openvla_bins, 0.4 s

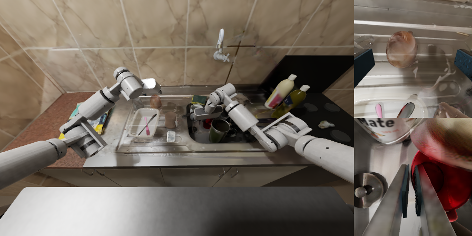R 190 17 842, 5 34 94, 99 -13 -1, 5. L -154 -157 748, 15 1 99, 98 -9 -15, 94. Base. Head 0 49. Camera 614, 0 -66 -75

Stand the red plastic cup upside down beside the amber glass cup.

107 110 94 121 137 149 9 137 126 96 125 172 92 254 128 128 128 128 128
